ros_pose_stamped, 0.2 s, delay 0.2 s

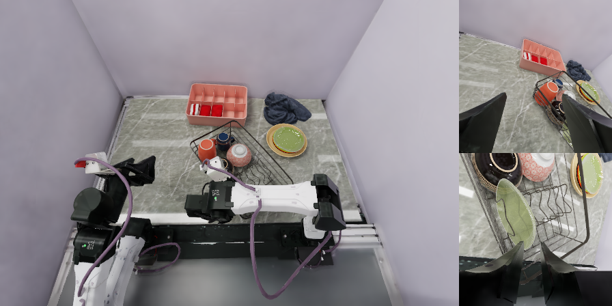R 139 -28 183, 77 -15 -62, 26 -82 51, 26. L 184 271 303, 99 -12 3, -12 -90 41, 86. Camera -126 10 857, 51 -2 -86, -1 -100 2
right_pose: {position: {x: 0.1390, y: -0.0284, z: 0.1827}, orientation: {x: 0.870, y: 0.232, z: 0.392, w: 0.188}}
right_gripper: {position: 0.0265}
left_pose: {position: {x: 0.1837, y: 0.2706, z: 0.3031}, orientation: {x: 0.689, y: 0.105, z: 0.691, w: 0.192}}
left_gripper: {position: 0.0864}

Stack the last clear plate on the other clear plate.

right_pose: {position: {x: 0.1484, y: -0.0375, z: 0.1678}, orientation: {x: 0.871, y: 0.231, z: 0.392, w: 0.183}}
right_gripper: {position: 0.0275}
left_pose: {position: {x: 0.1837, y: 0.2706, z: 0.3031}, orientation: {x: 0.688, y: 0.104, z: 0.692, w: 0.191}}
